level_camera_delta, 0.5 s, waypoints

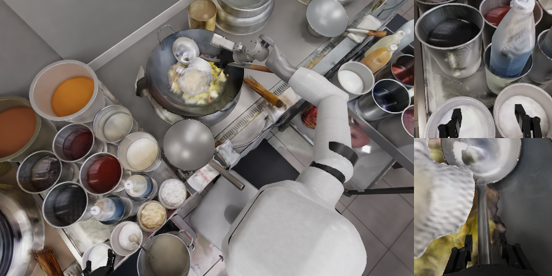R 50 892 642, -57 73 37, 31 -23 92, 36. L -382 848 -204, -38 58 72, 88 -1 47, 72. Camera 1079, 0 96 27, 100 0 0

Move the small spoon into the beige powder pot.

R516432490500500499507
